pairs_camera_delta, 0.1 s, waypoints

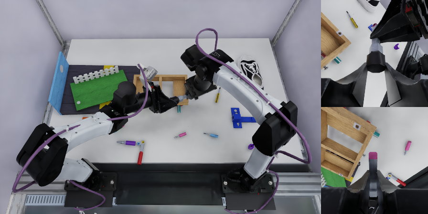R 111 -47 894, 2 23 97, 41 88 -22, 12. L 41 -22 874, 89 -30 35, 43 30 -85, 30. Camera 955, -2 -48 -88

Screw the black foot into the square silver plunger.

R: rotation rx=+0.1 ry=+0.5 rz=-0.1 grip=-12 | L: position x=+2 y=+0 z=-4 rotation rx=+28.1 ry=-10.9 rz=+11.0 grip=-12
